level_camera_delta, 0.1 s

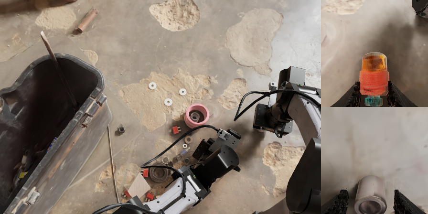R 316 852 221, 0 100 -1, 97 0 -24, 48. L 180 854 167, 42 67 61, 82 0 -57, 29. Camera 877, 0 95 32, 100 0 0

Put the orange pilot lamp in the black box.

R500500500500500500502 L496486500500500500490
